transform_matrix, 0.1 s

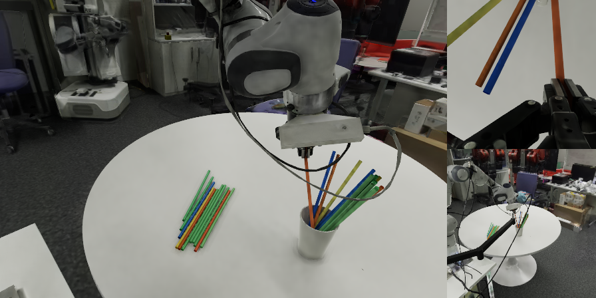R 657 -140 231, 42 9 -90, -60 77 -20, 7. Camera 133 -386 547, 62 61 -50, 71 -70 3
matrix: -0.680 -0.602 0.419 0.657 -0.628 0.773 0.092 -0.140 -0.379 -0.200 -0.903 0.231; gripper: 0.007

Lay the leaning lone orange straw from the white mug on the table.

matrix: -0.686 -0.597 0.416 0.652 -0.623 0.777 0.089 -0.120 -0.377 -0.198 -0.905 0.299; gripper: 0.000
